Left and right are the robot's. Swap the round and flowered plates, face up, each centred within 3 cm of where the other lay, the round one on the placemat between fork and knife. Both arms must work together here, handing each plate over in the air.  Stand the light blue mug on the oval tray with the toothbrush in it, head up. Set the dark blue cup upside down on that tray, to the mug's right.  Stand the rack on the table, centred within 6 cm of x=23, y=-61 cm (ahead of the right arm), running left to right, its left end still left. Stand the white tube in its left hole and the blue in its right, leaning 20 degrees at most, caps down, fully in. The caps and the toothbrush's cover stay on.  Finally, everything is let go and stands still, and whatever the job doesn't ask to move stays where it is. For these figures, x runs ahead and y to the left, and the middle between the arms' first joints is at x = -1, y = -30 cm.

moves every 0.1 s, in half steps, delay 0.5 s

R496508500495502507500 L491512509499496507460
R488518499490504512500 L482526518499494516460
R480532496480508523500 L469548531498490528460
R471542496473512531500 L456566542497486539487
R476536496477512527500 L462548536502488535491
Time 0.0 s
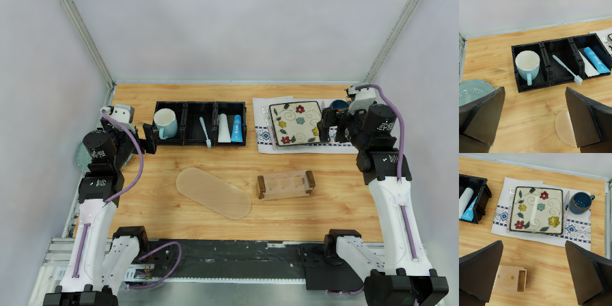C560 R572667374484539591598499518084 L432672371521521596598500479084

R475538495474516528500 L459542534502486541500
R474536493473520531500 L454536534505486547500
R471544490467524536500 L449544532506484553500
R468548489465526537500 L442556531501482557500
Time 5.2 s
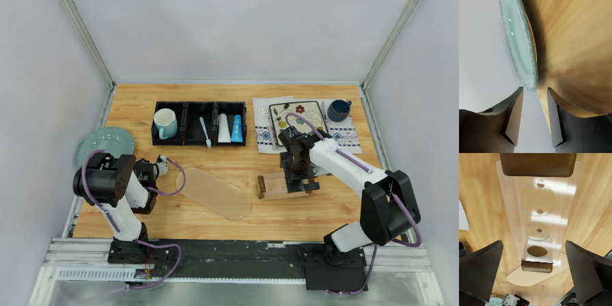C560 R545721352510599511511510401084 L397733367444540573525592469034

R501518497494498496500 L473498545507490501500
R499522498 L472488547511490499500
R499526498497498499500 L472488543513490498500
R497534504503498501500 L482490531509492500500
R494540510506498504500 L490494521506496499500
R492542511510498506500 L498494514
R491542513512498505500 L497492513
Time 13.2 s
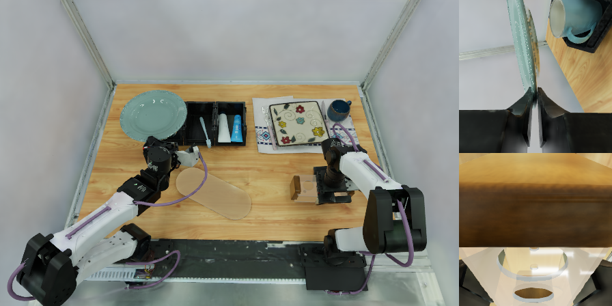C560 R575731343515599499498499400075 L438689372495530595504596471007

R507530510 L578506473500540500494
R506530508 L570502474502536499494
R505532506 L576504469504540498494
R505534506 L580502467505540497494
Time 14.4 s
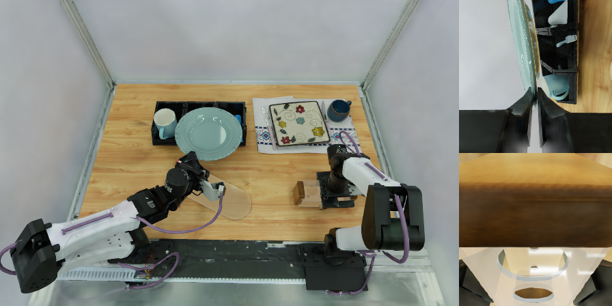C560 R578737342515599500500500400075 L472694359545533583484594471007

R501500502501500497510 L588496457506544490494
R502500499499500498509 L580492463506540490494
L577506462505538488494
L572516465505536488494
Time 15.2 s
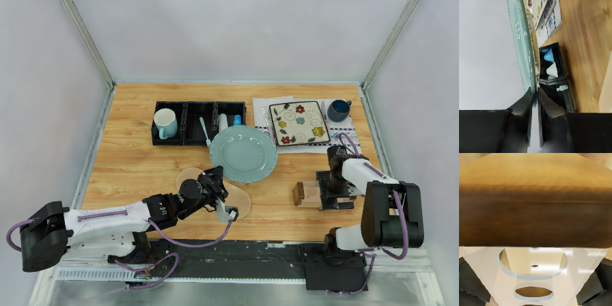C560 R578740343515599501500501400084 L494700348571536561473593477007

R500402500 L521484497509508478494
R500402491 L520466499511506477494
R499402489498500501500 L520458499509506478494
R500406491500500504500 L517458498508506480494
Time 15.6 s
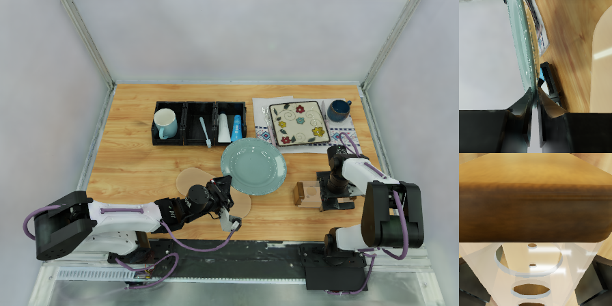C560 R578737342515599500500500400084 L498712345574540554467592478007

R498416492 L514468497506506486494
R499428489501500506500 L512474496505506488494
R494448487499498507500 L510478497504506489494
R492462497506498513500 L507482496503504492494
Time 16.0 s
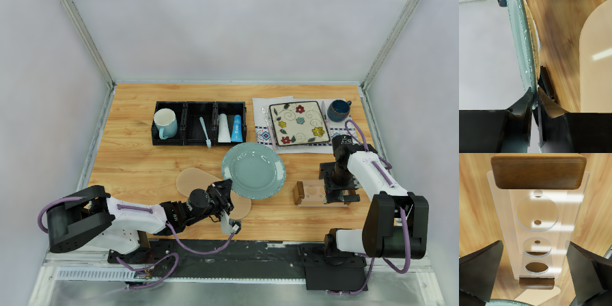C560 R578724344515599502500502400084 L499714345576537554470593479007

R491468509512498516500 L504488498502502495494
R489470519516498519500 L500494500
R487470524519496520500
R486470529520496519500
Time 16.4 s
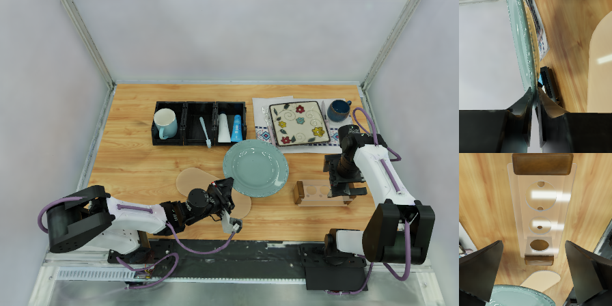C560 R579714345515599503500503400084 L500711345578533553473594481007

R487472533524496517500
R487472537526496516500
R489472537526496516500
R488476530520496514500
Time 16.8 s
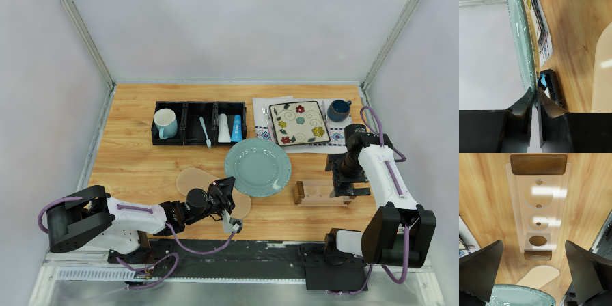C560 R580713345510599504499505400084 L501710345579531553475595482007

R489480523517496512500
R489480519513496509500
R490482516512498507500
R491482513512498505500
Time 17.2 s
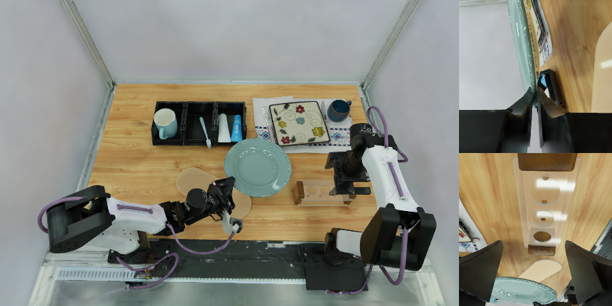C560 R579711347505599510499510401084 L501710345579531553475595482007

R491482513512498505500
R494484510509500505500
R495488509506500504500
R499492507
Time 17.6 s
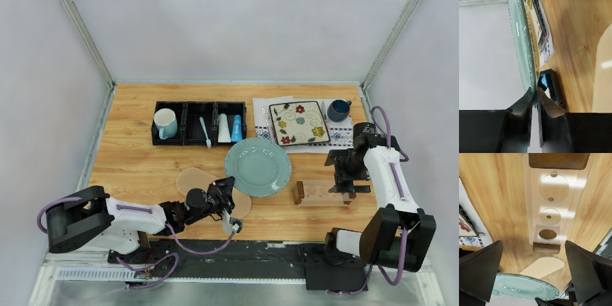C560 R579711348502599512500512401084 L501709345580530553476595482007

R499494507
R500496504
hold
hold
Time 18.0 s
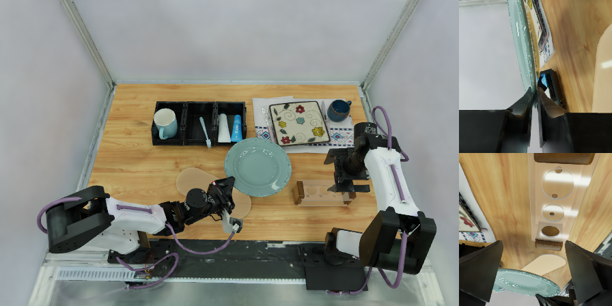C560 R578710349500599516500516401084 L501709345580530553476595482007

hold
hold
R500502513508500498500 L499516498
R501502529515500499500 L498530496
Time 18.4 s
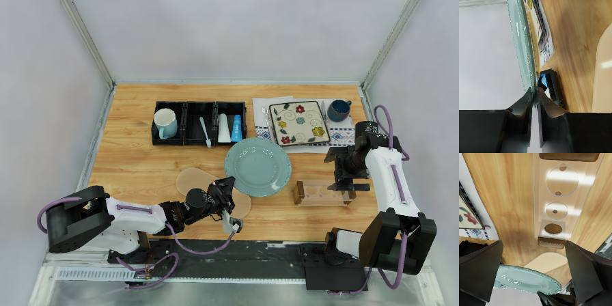C560 R578708350499598517500517402084 L501709345580530553476595482007

R500502554530500498500 L498542496496500502494
R498502572542500499500 L500550496
R492510582550498502460 L502546495
R489512590555498502460 L504536496497498495494
R482516594557496503461 L505530497498498492494
R477512598560496504487 L505526497497498490494
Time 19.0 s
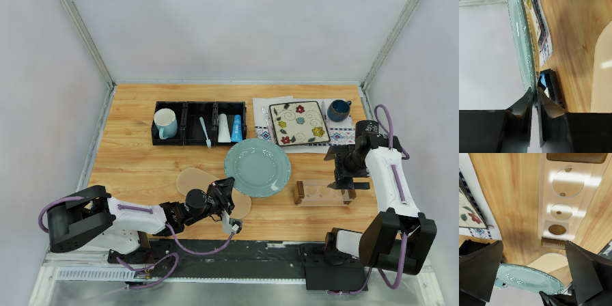C560 R578708353500597523500523403084 L500712344579531552474595482007

R474510596561494506492 L503524501498496492494
R474506596561494506500 L502526499496496497494
R474502591560494504500 L502520499496498500494
R472502588558492505500 L503516501495498503494
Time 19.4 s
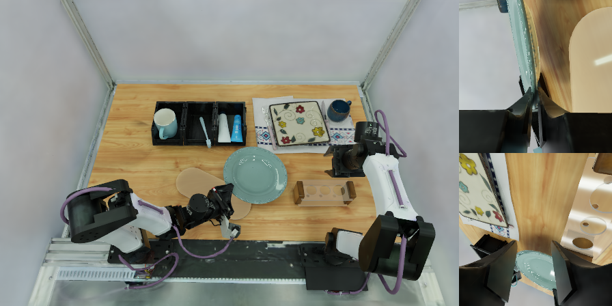C560 R578710364500590543501543410041 L500722343578537551469593480007

R472506583554492505500 L501516502495498503494
R474506578552492506500 L501520502494498505494
R475506571547494506500 L501526502491498509494
R476506563545494505500 L501530502490498512494
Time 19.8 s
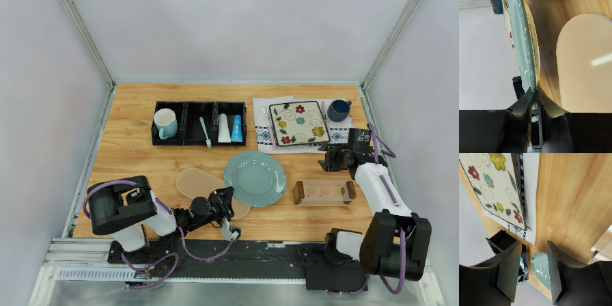C560 R576714375498577564504564423034 L500726342578538551469593478007

R478514551538494506500 L504534503489498514494
R481522538533496504500 L504532504489498514494
R484528526527496505500 L506526504490498512494
R486526516521498503500 L506524504492500511494
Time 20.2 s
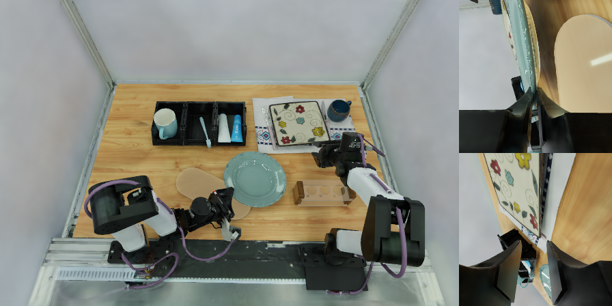C560 R573719384495564577505577436034 L500726342577538550469592478007

R488518512517498503500 L504522503491500509494
R488512508515498504500 L504522503493500508494
R489508505513498503500 L503522501493500508494
R489512501511498504500 L502524499491500509494
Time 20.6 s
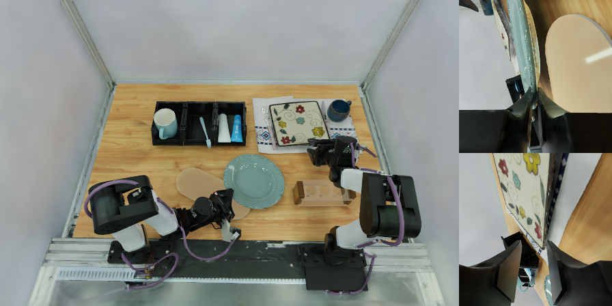C560 R572726390493556583506583445034 L500729342575544549464590476007

R487514497506498504500 L502526499492500511494
R488516495506498504500 L500528500490500512494
R488516495504498504500 L499530498490500512494
R488518493504498504500 L497532499491500513494
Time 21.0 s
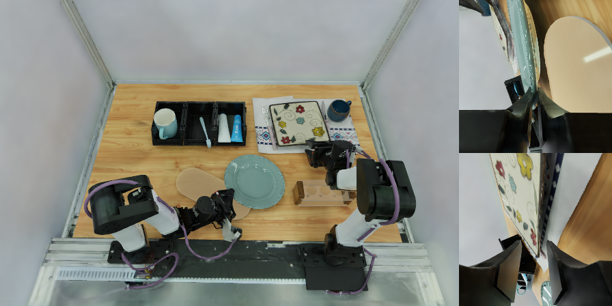C560 R571729392493552585506586449034 L500730342575545549463589475007

R488514493 L496534497491500513494
R487508491 L496534496491500513494
R487502491 L494534496490500512494
R487500491 L494534496490500512494
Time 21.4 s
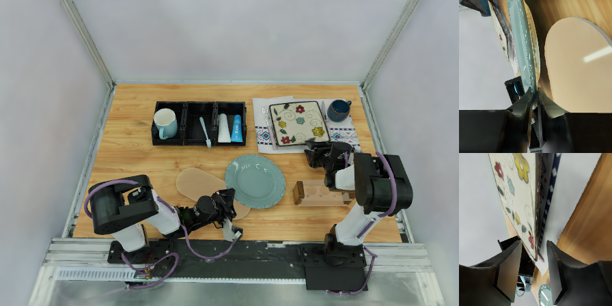C560 R571732392493550586506586450034 L501729343574545549462589475007

R488504490 L493534499491500513494
R488504488 L494534496490500512494
R488504490 L493532495490500512494
R493502495 L488532493492500511494
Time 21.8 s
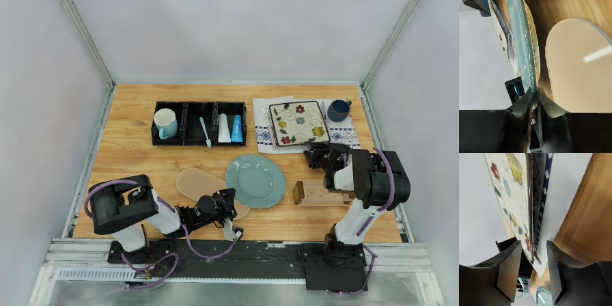C560 R571733393493550586506587450034 L501729343574545549462589475007

L485530492492500511494
L485528492495500512494
L486524494494500510494
L487520495495500509495
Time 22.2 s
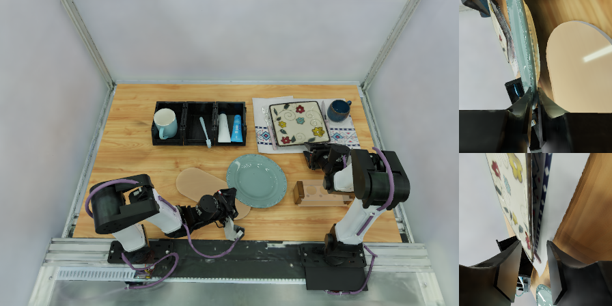C560 R570734391492550586505587451034 L502730343574546549462589474007

L488520495495500509495
L488518495497500508495
L488518495497500508495
L488518495497500508495
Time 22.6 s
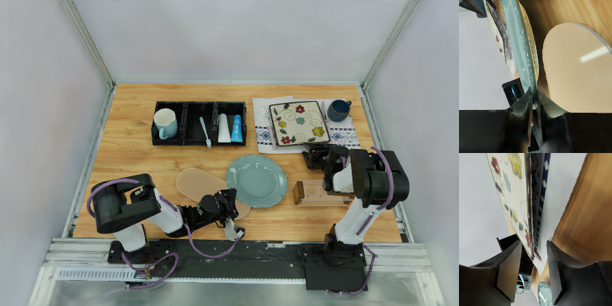C560 R570733392491548587504588452034 L502731343574547548461588473006

L488518495497500508495
L488518495497500508495
L488518495497500508495
L489516496496500506495
L489514496496500506495
L492512497
L492512497
L494508496
L495506498
L495506498
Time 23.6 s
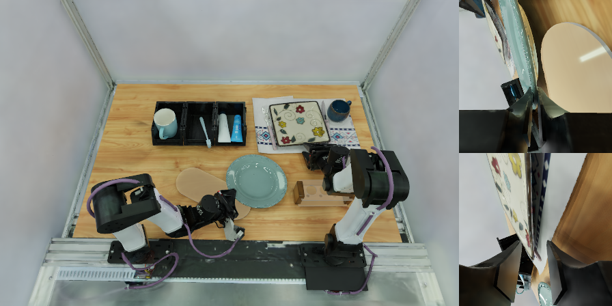C560 R570733392491548587504588452034 L502731343573548548460588473007

R499504512 L495506498499500503518
R499506525 L495506498499500503518
R497504539502500499500 L497500499500500500516
R497494553 L517476507505500488500
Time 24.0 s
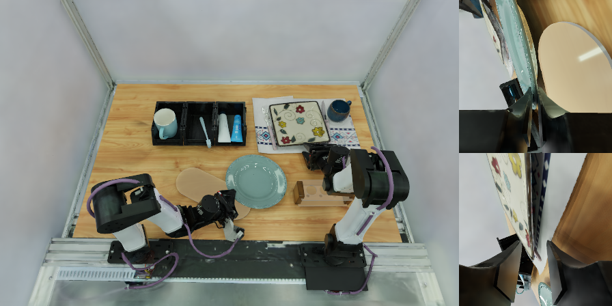C560 R570733392491548587504588452034 L501732343573549548459587472007

R494486556508498498500 L498476496504500489500
R495488554508498498500 L484472486505500491500
R497488539508498498500 L471468477505500491500
R496488529505498497500 L470464475505500491500
R497488517 L482452482505500491500
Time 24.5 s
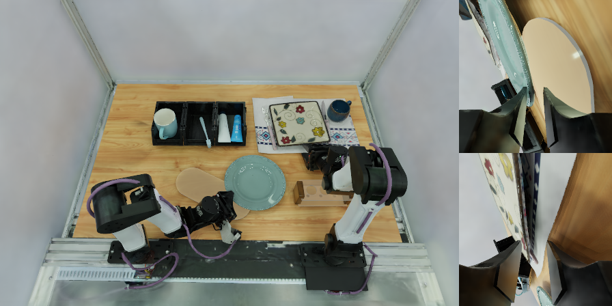C560 R570736394490550586504587450033 L499736341570555546454584470023

R497488517 L493438490505498491500
R496488515 L509410500508498485500
R496488515 L517396503508498485500
R498488514504500498467 L517384512510498484531
